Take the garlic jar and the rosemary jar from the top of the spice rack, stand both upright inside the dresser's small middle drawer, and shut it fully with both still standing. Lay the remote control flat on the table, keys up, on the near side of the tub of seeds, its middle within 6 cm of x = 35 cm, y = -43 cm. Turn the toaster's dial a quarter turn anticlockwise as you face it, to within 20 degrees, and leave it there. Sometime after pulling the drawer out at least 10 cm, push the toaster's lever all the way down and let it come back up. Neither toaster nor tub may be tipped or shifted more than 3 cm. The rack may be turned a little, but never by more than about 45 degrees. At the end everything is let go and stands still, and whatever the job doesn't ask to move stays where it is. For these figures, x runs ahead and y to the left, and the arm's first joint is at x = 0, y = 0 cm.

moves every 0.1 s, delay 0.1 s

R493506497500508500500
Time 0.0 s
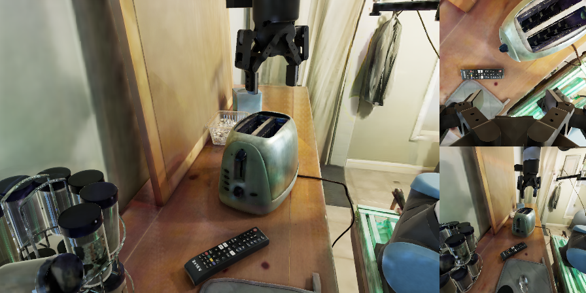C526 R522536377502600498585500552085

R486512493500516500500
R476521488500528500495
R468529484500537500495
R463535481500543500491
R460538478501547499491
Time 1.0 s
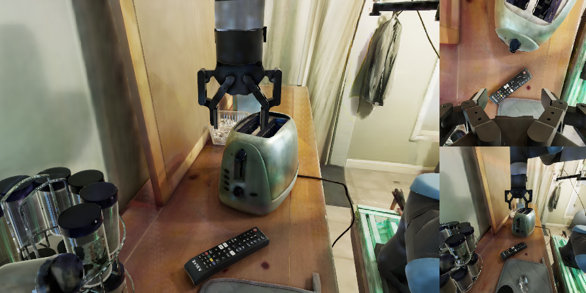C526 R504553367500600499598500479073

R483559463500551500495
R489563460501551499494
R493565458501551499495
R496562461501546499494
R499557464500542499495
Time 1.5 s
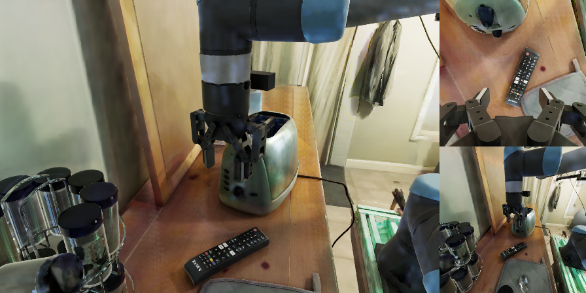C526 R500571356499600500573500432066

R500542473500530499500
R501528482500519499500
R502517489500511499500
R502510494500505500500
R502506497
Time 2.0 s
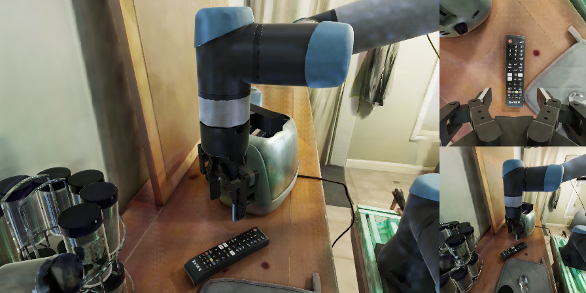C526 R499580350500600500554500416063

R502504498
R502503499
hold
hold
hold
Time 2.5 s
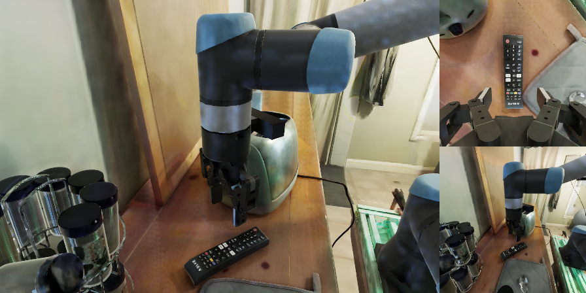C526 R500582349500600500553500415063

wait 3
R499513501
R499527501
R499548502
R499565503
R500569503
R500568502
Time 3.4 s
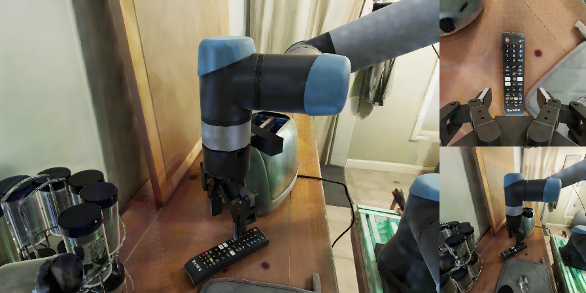C526 R499593350499600500554500416063

R501557501
R501546501
R501531501
R501520501
R501512500500500499460
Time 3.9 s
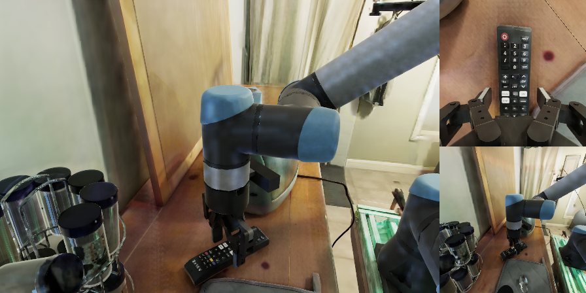C526 R500607350499600500554501416063

R500507500500500499460
R500504500500500499460
R500503500
R500502500500500500460
R500501500500500500460
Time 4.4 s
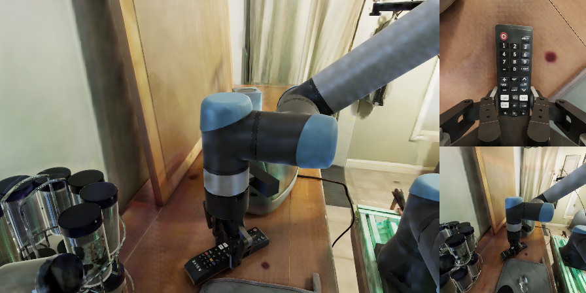C526 R500609350500600500554500416037

R502498500500500500463
R502498500500500500463
R502498500500500500463
R501498500
R501498500
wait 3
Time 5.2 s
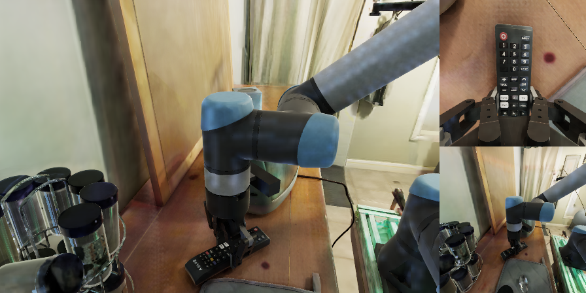C526 R500608350500600500554500416037

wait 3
R499487500
R499473500
R494453501
R489437502
R482423504
R476414505
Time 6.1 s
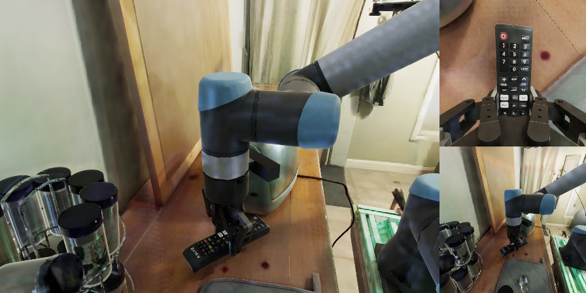C526 R499597350500600500554500416037

R472408508
R471405510
R478407522500502500490
R485411533500504500490
R501426550500507500490
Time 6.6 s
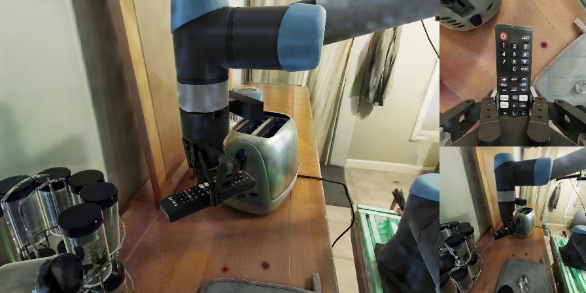C526 R491570354500600500553500415037

R515441565500510500490
R528460575500511500490
R538475582500512501490
R544486585500513501490
R547493586500513501490
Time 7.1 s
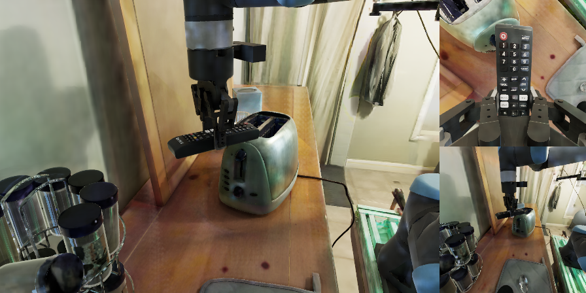C526 R497556375500600500544500410037

R549497586500514500490
R550499586500514500490
R551500586500514500490
R551500586500514500490
R552501587500513500490
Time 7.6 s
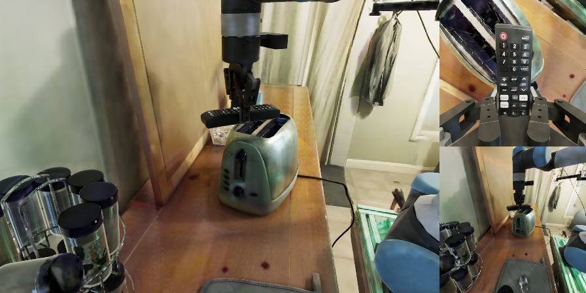C526 R512555402500600500530500405037

R552501587500513500490
R551502587500513500490
R550503588500514500490
R549509588500514500490
R548515588500515500490
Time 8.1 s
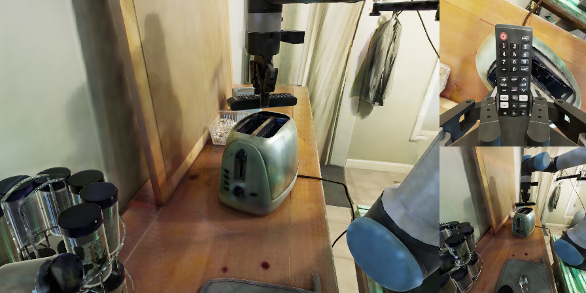C526 R527556428500600500517500401037

R545526586500515500490
R542535584500516500490
R538546581500516500490
R535554577500516500490
R531561574500516500490
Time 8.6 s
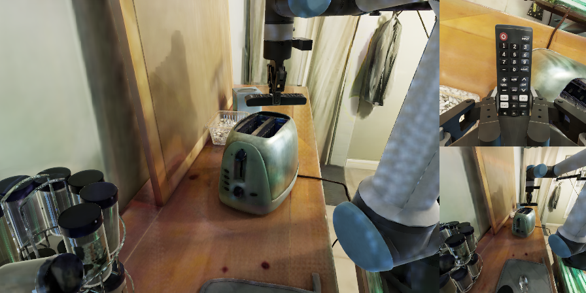C526 R540565453500600500500500400037

R529567571500516500490
R528570569500516500490
R527572568500516500490
R523574558500514500490
R519576548500512500490
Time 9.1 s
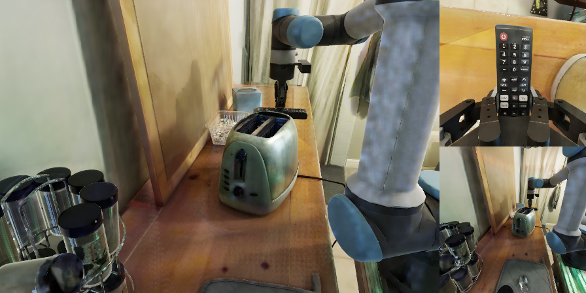C526 R548585474500600500484500401037

R513570533500508500490
R508564520500505500490
R505552510
R502541505
R501528502500501500526
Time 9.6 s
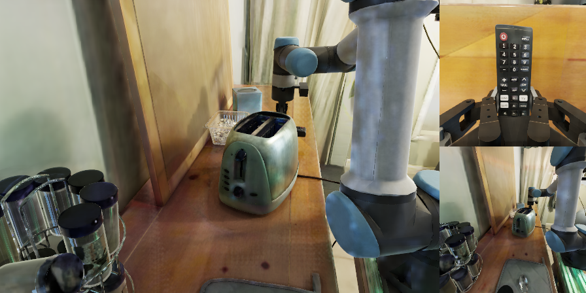C526 R551603482500600500477500403037

R500518501500500500526
R500511500500500500526
R500506500500500500526
R500504500500500500525
R500503500500500500511
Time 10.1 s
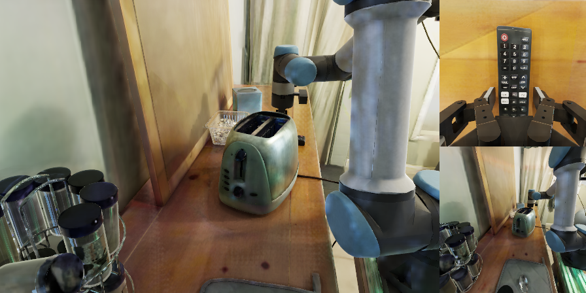C526 R551607482500600500477500403063

R500503500
R500502500
hold
hold
hold
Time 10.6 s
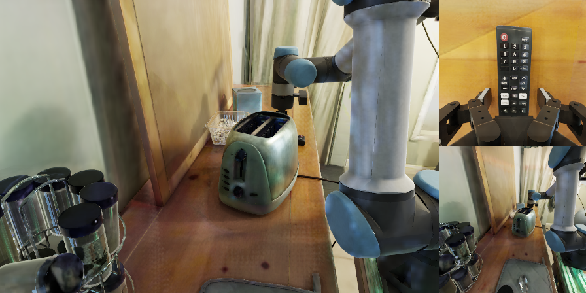C526 R551608482500600500477500403063

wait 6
R500485500
R500471500
R516464497501500504500
R531460494502500508500
R551472489503500513500
R565486486504500516500
R574499483505500519500
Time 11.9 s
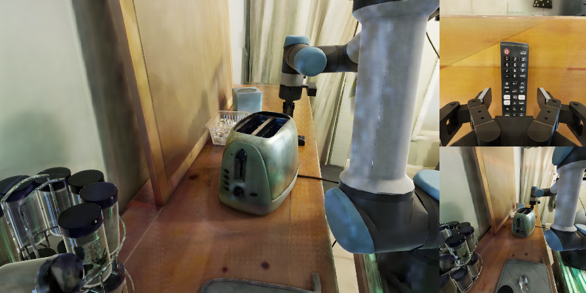C526 R560598480493600501477499403063

R579508482505500520500
R577521482506500521505
R574531483506500522505
R563545486506500521507
R553555488506500520507
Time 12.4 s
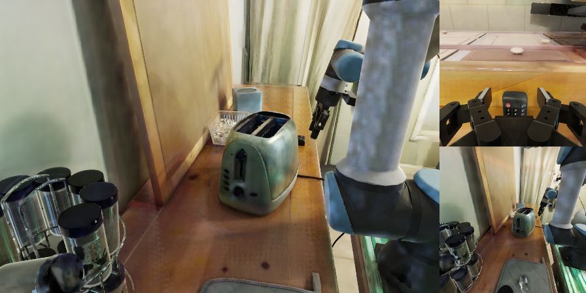C526 R583604475471596505478499403066

R539565491505500518505
R528572493505500516500
R519570495504501514500
R513567496503501512500
R508549497502500508500
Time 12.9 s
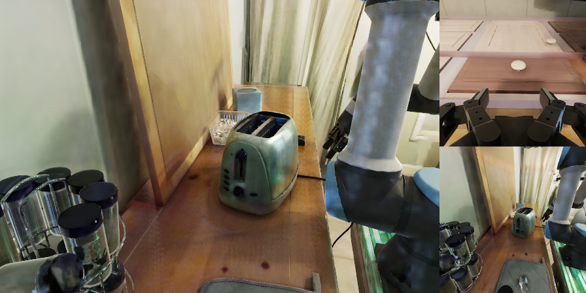C526 R593624473455589510477500403071

R504532498502500505500
R502518499501500503500
R500509500
R500504500
R500502500
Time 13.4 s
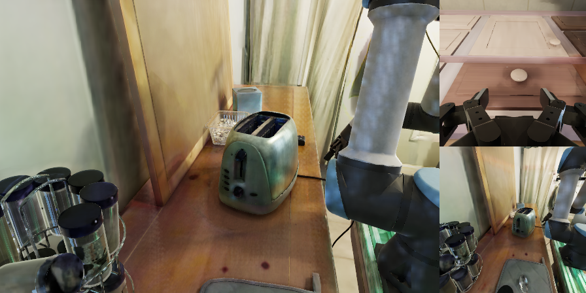C526 R594632472451587511477500403071

hold
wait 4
R492513499
R484526498
R472545498500501500493
R463560498500501500493
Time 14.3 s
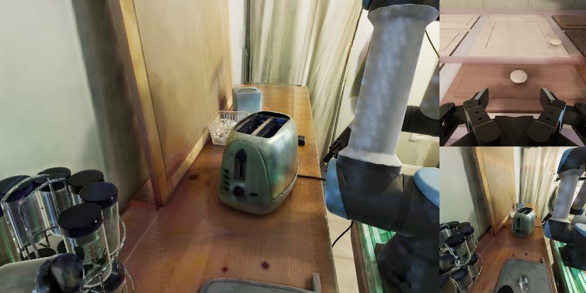C526 R592636472451587511477500403071

R461564500500501500489
R461563502500501500489
R467553502500500500493
R473543503
R482529502
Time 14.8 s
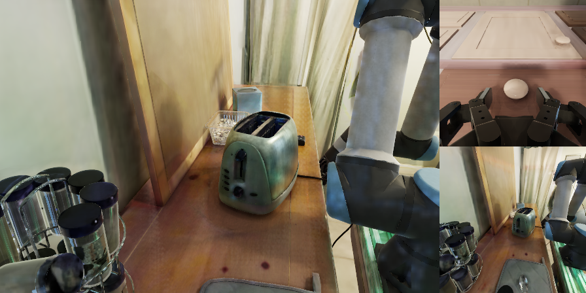C526 R582653473451587512476500403060

R488518501
R493509501500500500460
R496505501500500500460
R498502501500500500460
R499501501
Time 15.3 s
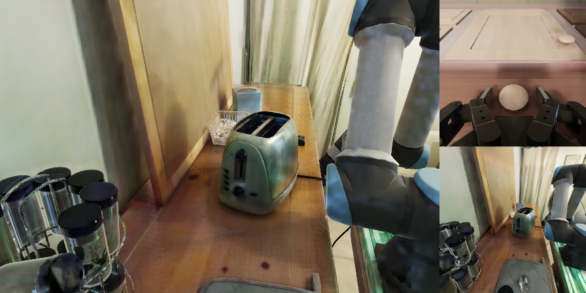C526 R579658473451587512476500403050

R499500501500500500460
R500499500500500500460
R501497499500500500460
R501497499500500500460
R501497500
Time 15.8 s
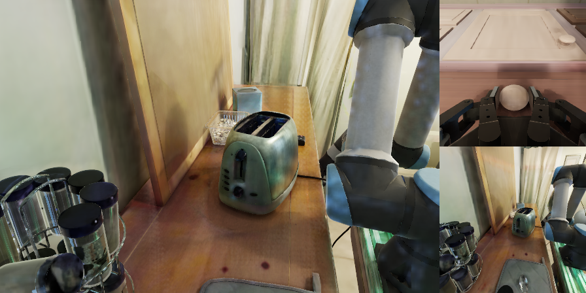C526 R579658473451587512476500403040

R501497500
R501497500
R501497500
R501497500
R500497500
R500497500
R500497500
R501497500
R510497497
R519497495
R533497492
R545497489
R554497486
R560497485
R564497484
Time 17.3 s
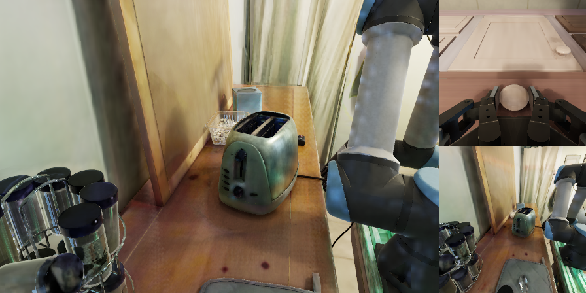C526 R591658470451586512476500403040

R565497484
R558497486
R551497488
R542497490
R535497492
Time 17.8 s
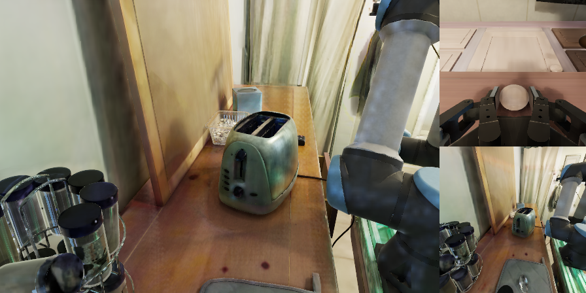C526 R607658466451586512476500403040

R525497494
R517497497
R510497498
R506497499
R504497500
